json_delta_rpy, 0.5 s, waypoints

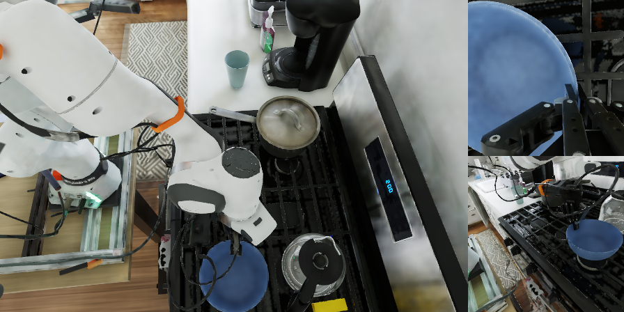R 415 -254 99, -4 -21 -98, 10 97 -22, 5. Camera 395 -406 905, 5 45 -89, 100 -9 0

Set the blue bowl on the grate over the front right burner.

{"arm": {"position": {"x": 9.1, "y": -9.6, "z": -11.9}, "rotation": {"roll": 0.1, "pitch": -0.9, "yaw": 0.2}, "grip": 0.00}}
